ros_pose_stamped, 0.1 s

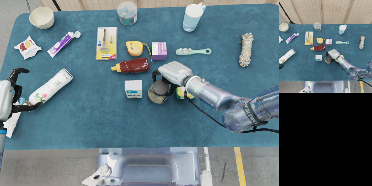R 390 -57 93, -38 53 -76, 81 59 0, 61, tips -29 89 118, -44 140 131, -41 81 83, -51 85 62, -65 76 51. L 337 354 227, 57 -38 -73, 83 27 50, 92, tips -17 71 137, -11 153 144, 11 77 95, 23 85 78, 40 86 69. Camera 150 0 715, 33 4 -94, 1 -100 -4
right_pose: {position: {x: 0.3900, y: -0.0572, z: 0.0927}, orientation: {x: -0.423, y: -0.837, z: -0.158, w: 0.309}}
right_gripper: {position: 0.0609}
right_thumb: {thumb_x: -0.0293, thumb_y: 0.0891, thumb_z: 0.1183}
right_index: {index_x: -0.0439, index_y: 0.1403, index_z: 0.1306}
right_middle: {middle_x: -0.0414, middle_y: 0.0813, middle_z: 0.0830}
right_ring: {ring_x: -0.0515, ring_y: 0.0847, ring_z: 0.0621}
right_little: {little_x: -0.0652, little_y: 0.0759, little_z: 0.0508}
left_pose: {position: {x: 0.3368, y: 0.3541, z: 0.2273}, orientation: {x: 0.605, y: 0.707, z: 0.042, w: 0.364}}
left_gripper: {position: 0.0919}
left_thumb: {thumb_x: -0.0174, thumb_y: 0.0712, thumb_z: 0.1370}
left_index: {index_x: -0.0106, index_y: 0.1525, index_z: 0.1443}
left_middle: {middle_x: 0.0106, middle_y: 0.0767, middle_z: 0.0953}
left_ring: {ring_x: 0.0234, ring_y: 0.0846, ring_z: 0.0776}
left_little: {little_x: 0.0396, little_y: 0.0862, little_z: 0.0686}

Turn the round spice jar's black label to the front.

right_pose: {position: {x: 0.3899, y: -0.0573, z: 0.0927}, orientation: {x: -0.424, y: -0.836, z: -0.158, w: 0.309}}
right_gripper: {position: 0.0318}
left_pose: {position: {x: 0.3370, y: 0.3543, z: 0.2273}, orientation: {x: 0.604, y: 0.708, z: 0.043, w: 0.364}}
left_gripper: {position: 0.0966}
left_thumb: {thumb_x: -0.0174, thumb_y: 0.0714, thumb_z: 0.1369}
left_index: {index_x: -0.0106, index_y: 0.1524, index_z: 0.1443}
